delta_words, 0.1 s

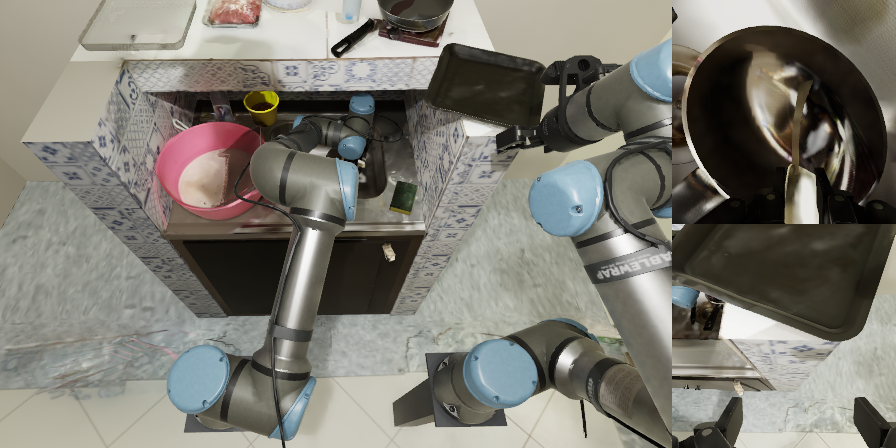R 367 506 490, -3 88 48, 100 0 5, 88. L 96 1023 914, 1 99 16, 62 -13 77, 25. Camera 1085, 1 85 53, 100 -2 0

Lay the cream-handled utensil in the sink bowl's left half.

L up 5 tipaway 1 tipleft 1 close 25
